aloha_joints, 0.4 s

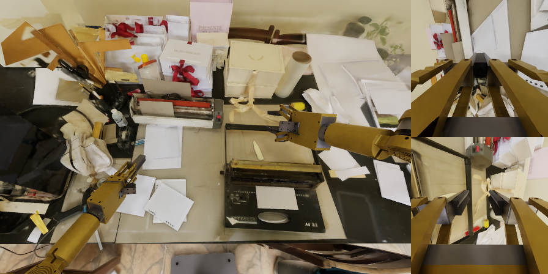R joints -16 56 31 -94 44 89 -27, 631 -222 206, 64 13 -76, 77 -7 64, 43. L joints 53 55 -10 -115 16 77 7, 545 235 97, 82 -24 -51, -49 15 -86, 0. Camera 306 34 703, 47 -5 -88, -4 -100 4
[0.929, 0.958, -0.178, -1.999, 0.288, 1.344, 0.119, 0.00, -0.271, 0.980, 0.545, -1.637, 0.762, 1.554, -0.467, 0.47]

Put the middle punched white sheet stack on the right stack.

[1.223, 1.257, -0.267, -1.850, 0.632, 1.539, 0.098, 0.00, -0.271, 0.980, 0.545, -1.637, 0.762, 1.554, -0.467, 0.49]
